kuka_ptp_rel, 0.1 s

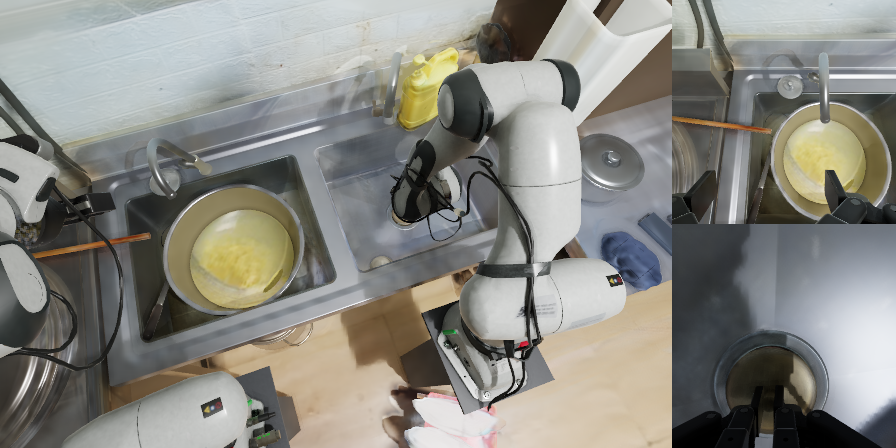R joints -9 53 0 -132 -14 184 54, 431 -349 36, -1 0 -100, -76 -66 0, 13. L joints 4 -64 6 -159 3 124 6, 351 360 634, 49 0 -87, 1 -100 0, 89. Camera -31 50 1196, 38 -13 -92, -32 -95 0

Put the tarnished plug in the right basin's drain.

R: PTP_REL {A1 0.04, A2 -0.03, A3 -0.04, A4 -0.03, A5 -0.11, A6 -0.06, A7 0.12}
R: GRIP(0.0)
